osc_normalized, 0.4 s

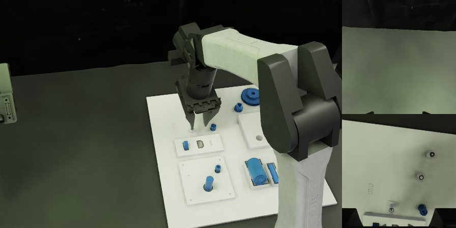R 364 -163 58, 17 1 -98, 9 -100 0, 32. L 332 253 215, 70 1 -72, 1 -100 0, 73. Camera -107 12 714, 61 -14 -78, -20 -98 2

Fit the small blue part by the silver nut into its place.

[0.028, -0.130, -0.039, -0.006, -0.020, 0.001, 0.14, 0.000, 0.000, 0.000, 0.000, 0.000, 0.000, -0.97]
